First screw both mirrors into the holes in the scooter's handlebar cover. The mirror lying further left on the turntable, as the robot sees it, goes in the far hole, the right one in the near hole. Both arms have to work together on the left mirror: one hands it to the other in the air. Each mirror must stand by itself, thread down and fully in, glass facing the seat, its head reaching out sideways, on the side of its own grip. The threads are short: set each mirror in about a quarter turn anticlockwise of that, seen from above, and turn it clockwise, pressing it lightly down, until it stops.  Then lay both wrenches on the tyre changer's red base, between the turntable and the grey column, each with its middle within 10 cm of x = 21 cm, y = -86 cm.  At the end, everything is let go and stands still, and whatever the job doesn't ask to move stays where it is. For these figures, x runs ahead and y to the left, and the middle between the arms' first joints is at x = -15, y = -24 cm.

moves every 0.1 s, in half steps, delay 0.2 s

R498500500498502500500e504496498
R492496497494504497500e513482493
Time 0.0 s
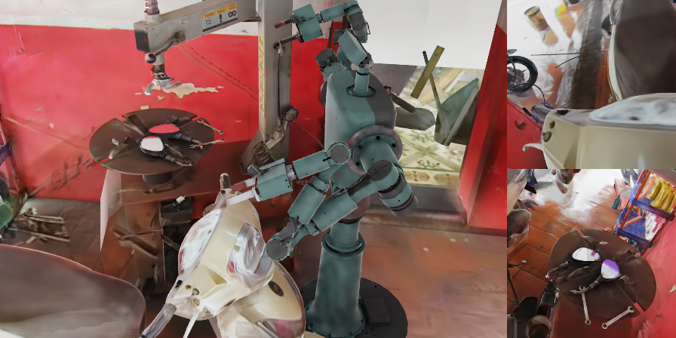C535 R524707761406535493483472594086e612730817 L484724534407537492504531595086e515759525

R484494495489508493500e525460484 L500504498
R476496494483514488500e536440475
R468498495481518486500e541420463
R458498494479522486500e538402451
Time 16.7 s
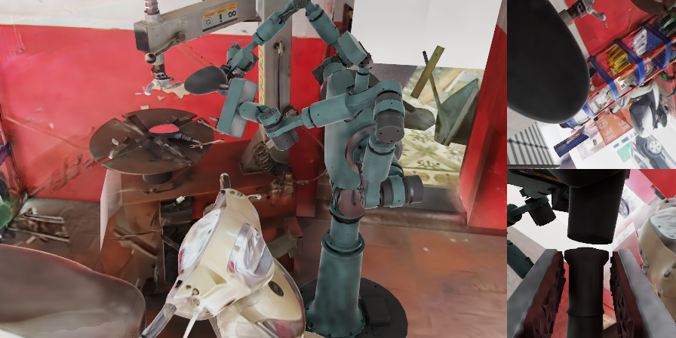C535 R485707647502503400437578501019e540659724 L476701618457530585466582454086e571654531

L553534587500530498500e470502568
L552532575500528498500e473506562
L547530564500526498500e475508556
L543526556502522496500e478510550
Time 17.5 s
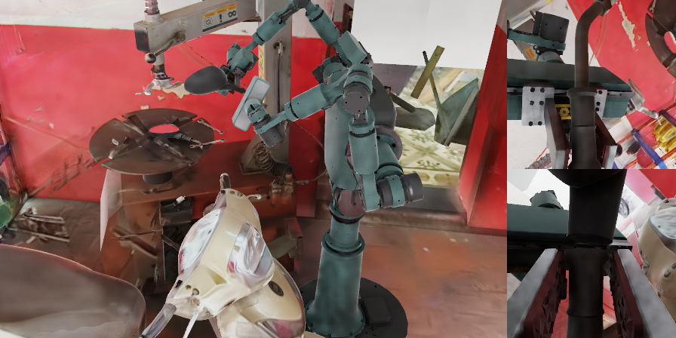C535 R485707647502503400437578501019e540659724 L496713648493529595452583471086e561656554

L511506511e497502510
L504502504e500500504
hold
hold
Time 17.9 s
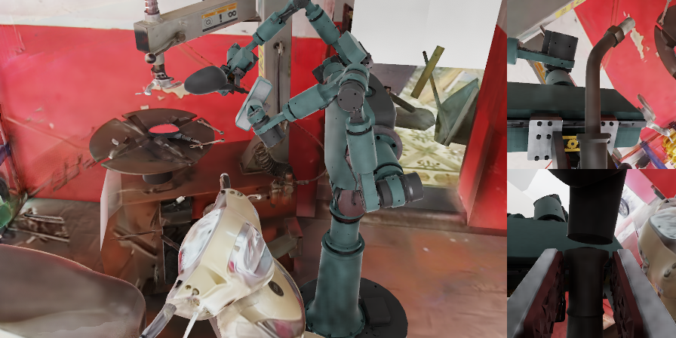C535 R485707647502503400437578501019e540659724 L499714651497528596452584474086e560657559

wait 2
L495502506e502502518
L488504521498500496500e507508561
L485506537497498494500e513518604
L486510545e517530622
L490510543498502500500e512538610
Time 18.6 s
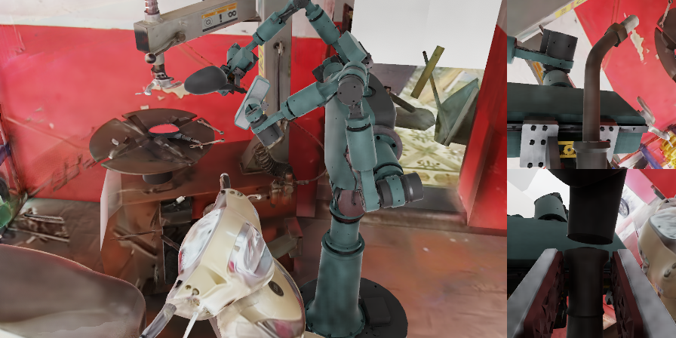C535 R485707647502503400437578501019e540659724 L497715656497529596455585473086e561659569

L496508528e506530571
L499506510e502514528
hold
hold
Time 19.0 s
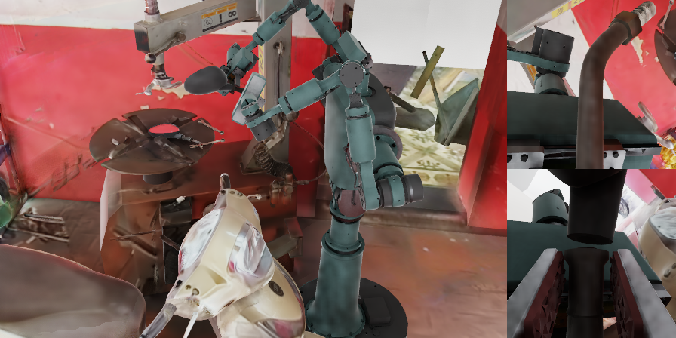C535 R485707647502503400437578501019e540659724 L495716662498530595454585473086e563664585

hold
hold
L500498500500502500460
L500500500500502500460
L500502500500500500460
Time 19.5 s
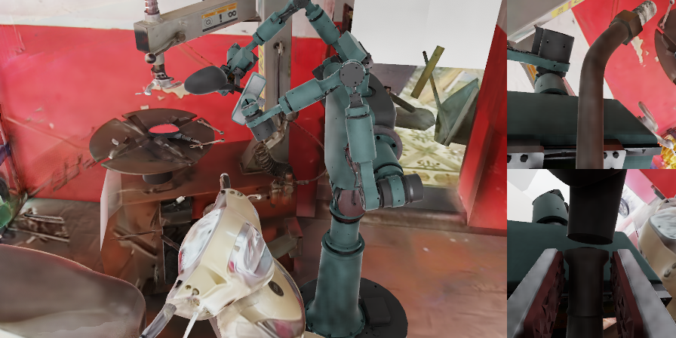C535 R485707647502503400437578501019e540659724 L495716662498530595454585473071e563664585

L500500500500500500460
L500498500500500500460
L500500500500500500478
L500500500500500500491
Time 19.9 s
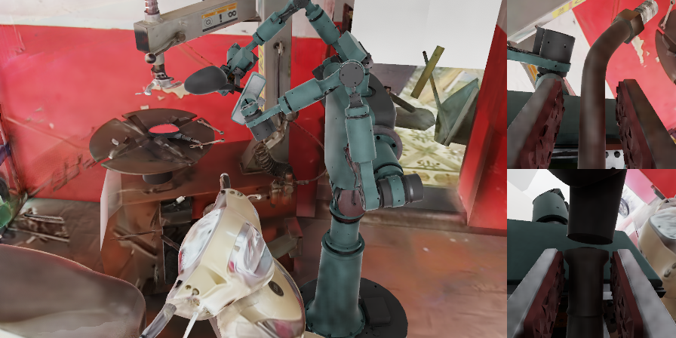C535 R485707647502503400437578501019e540659724 L495716662498530595454585473009e563664585

L502500500500500500491
L500500500500500500491
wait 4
R500500500500500500518
R500500500500500500518
R500500500500500498510
hold
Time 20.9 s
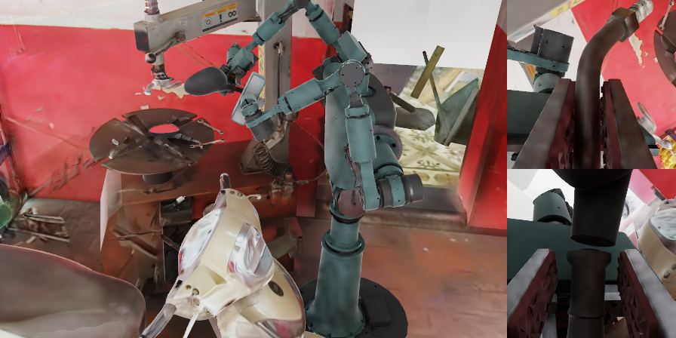C535 R485706647502503400436577501036e540659724 L495717662498530595455585472009e563664585

hold
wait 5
R498500524e499498512
R498500566e497496536
R498500572e498494542
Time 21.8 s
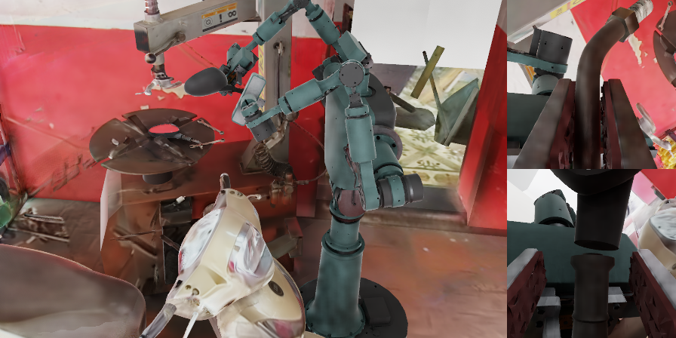C535 R485706649502502400437578501036e540658726 L495717662498530595455585472009e563664586

R499498536e500498520
R499498508
hold
hold
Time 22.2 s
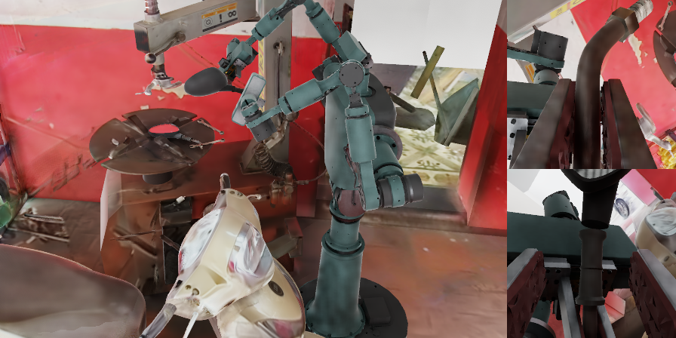C535 R485706658501502400437578501036e539658731 L495717662498530595455585472009e563664586

hold
R490512501502504498500e496502498
R459546512511512491500e483510492
R423590527522524482500e465522487
R393634549530534477500e449532484
R375672575539542471500e436546478
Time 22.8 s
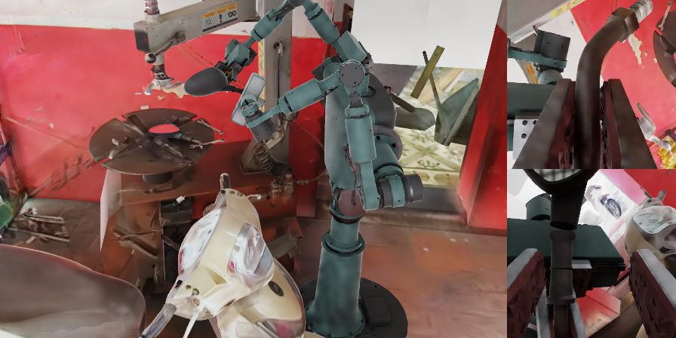C535 R476715661492511401443581513036e535661729 L495717662498530595455585472009e563664586

R370704607545550466500e428558474
R379724640551556464500e424570471
R397732672555558465500e426580471
R418724698559560467500e428590472
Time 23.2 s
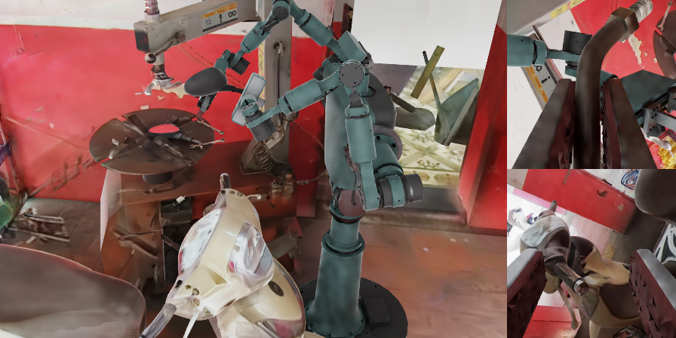C535 R448758685465548419477579557036e521673724 L495717662498530595455585472009e563664586

R443704716561558471500e436596472
R464674724560554477500e444600475
R481642721560550483500e454600478
R492608704555544489500e464596479
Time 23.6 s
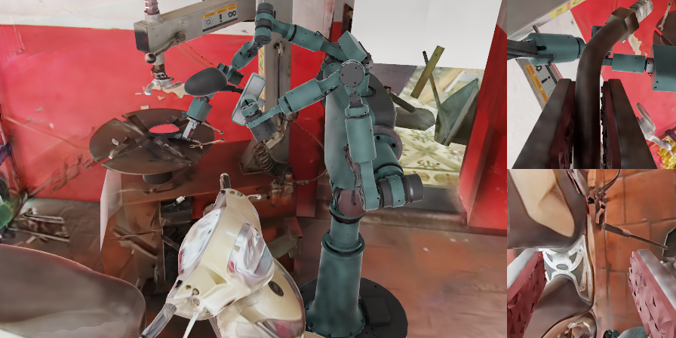C535 R434803732454583470525545586036e508692718 L495717662498530595455585472009e563664586

R498576679551538494500e472590481
R503548651544530498500e481578484
R502528615536522499500e487564487
R501516580526516500500e493548491
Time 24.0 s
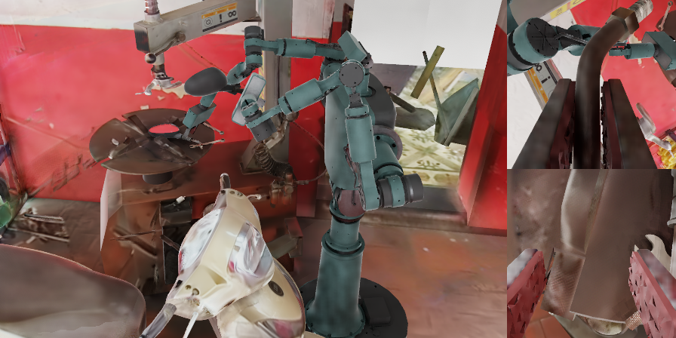C535 R433820772456588518553509584036e501710714 L495717662498530595455585472009e563664586

R500508544514508501500e496528496
R501502514e498510498
hold
hold
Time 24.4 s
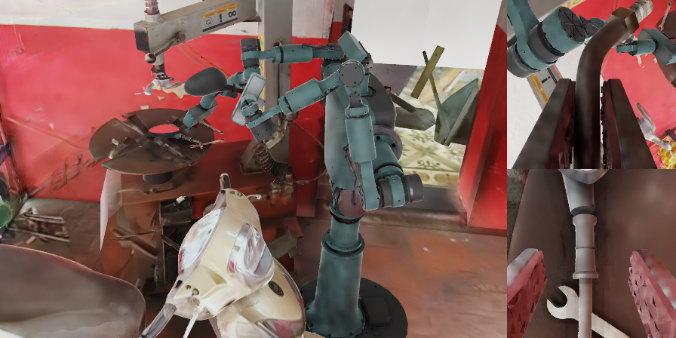C535 R433822783457585532559500581036e499718713 L495717662498530595455585472009e563664586

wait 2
L491504493498496498491e498500500
L464514473493486493491e496500496
L429530444487470489491e491498491
L397542411483456482491e487498489
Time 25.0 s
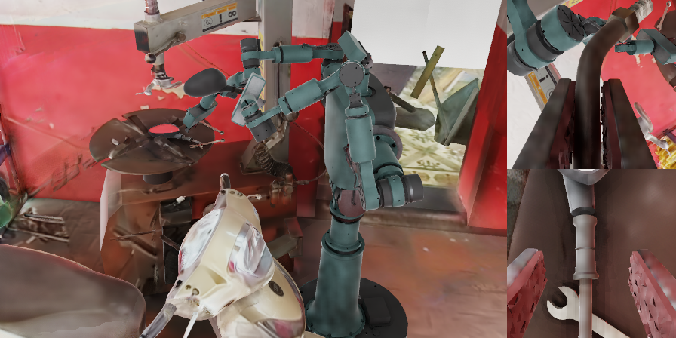C535 R433822783457585532559500581036e499718713 L492718659495533594459585468009e562664585

L378550375480444476491e483498486
L368558338480432472491e481496482
L371560302482422472491e480496478
L382560269484414473491e478496476
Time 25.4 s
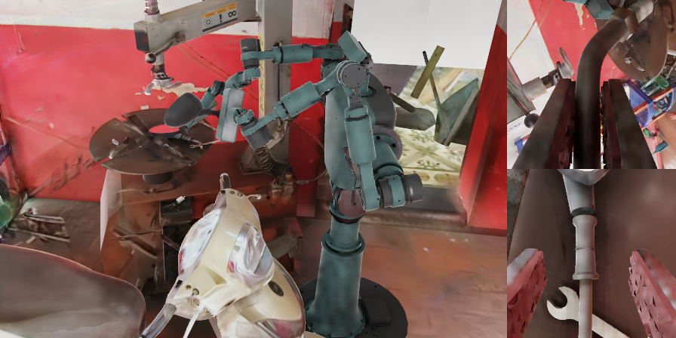C535 R433822783457585532559500581036e499718713 L466729632464549580493584445009e559663582

L404556243488408473491e476496474
L434552225492406475491e476498472
L468546222494406479491e476498472
L500538225495408484491e480498472
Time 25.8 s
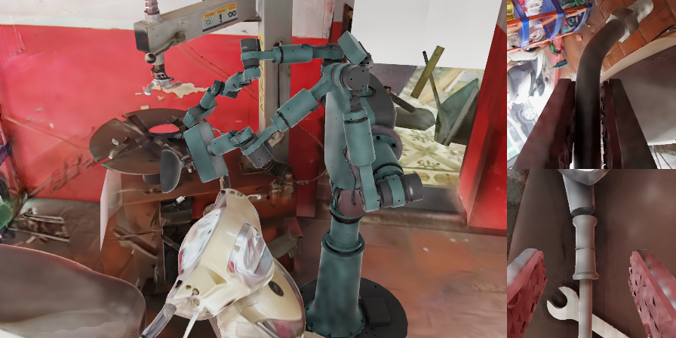C535 R433822783457585532559500581036e499718713 L445741576434565537548575454009e554663576

L528530244495414490491e480498472
L548524271495422493491e484498475
L559516306496432496491e484500477
L560510347498446498491e488500481
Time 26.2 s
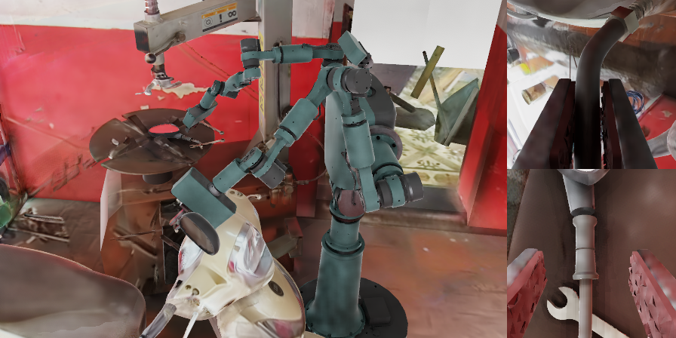C535 R433822783457585532559500581036e499718713 L450748520432572488573568494010e550662571

L550506392498462498491e491500485
L531502439498478500491e497500492
L512502479498492500491e498500498
hold
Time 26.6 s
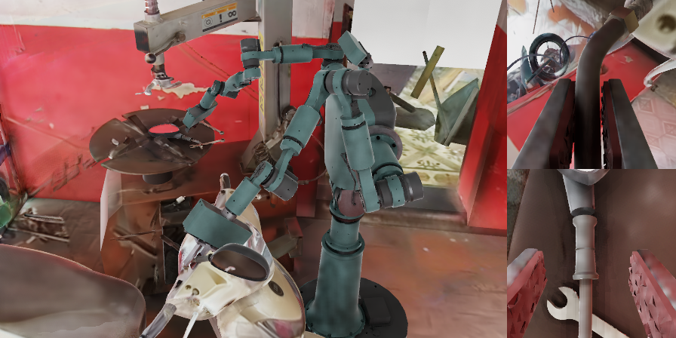C535 R433822783457585532559500581036e499718713 L461749495440573467572567516010e548662567

hold
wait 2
L507508495
L515514487
L513512489
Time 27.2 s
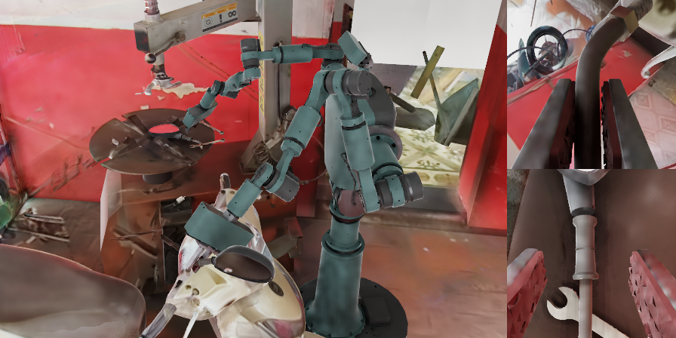C535 R433822783457585532559500581036e499718713 L461750494440572466572567515010e548662566

L511514491500496500491
L513518491
L511518493
L509516493500498498491
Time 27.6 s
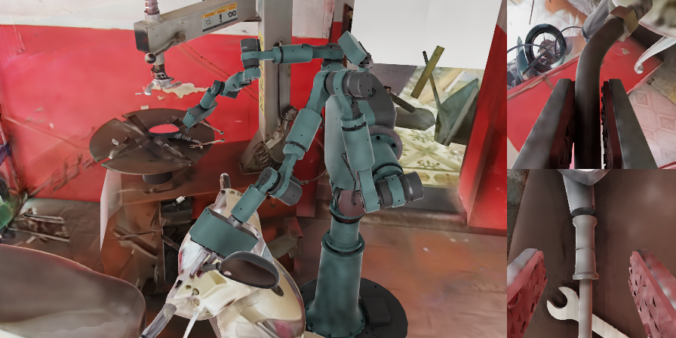C535 R433822783457585532559500581036e499718713 L464754492441573465572567516010e547662565

L506516497
L504516500500498500491
L500514502
L500514502
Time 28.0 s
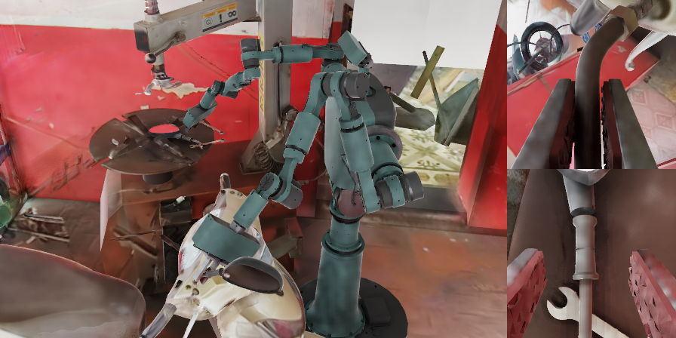C535 R433822783457585532559500581036e499718713 L466757491441573465572567517010e545663565

L500514502
L500514504
L500508502
L500508502
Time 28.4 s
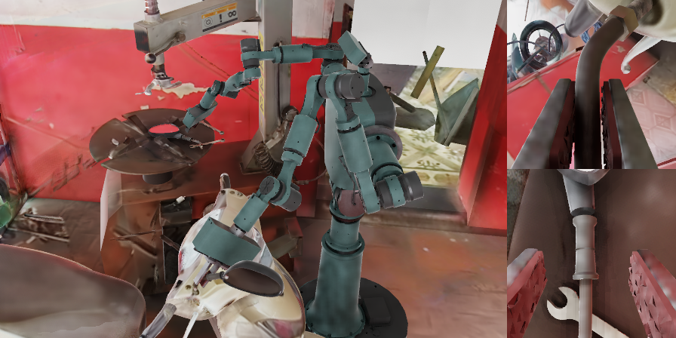C535 R433822783457585532559500581036e499718713 L465759491442573464572567518010e543665566

L500510502
L498508502
L498508502
L500508502
